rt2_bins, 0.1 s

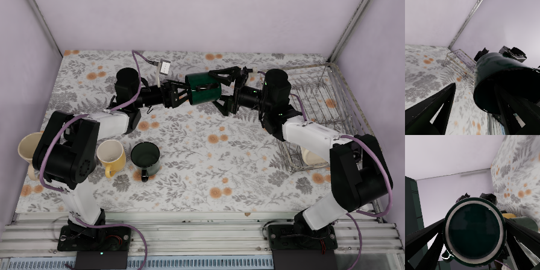R 365 -28 274, 41 91 -8, -14 -2 -99, 85. L 380 34 244, 26 -97 -1, -72 -20 67, 71. Camera -187 37 939, 51 -5 -86, -1 -100 4

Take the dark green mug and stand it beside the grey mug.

0 128 128 128 128 128 128 133 128 128 128 128 128 128 60
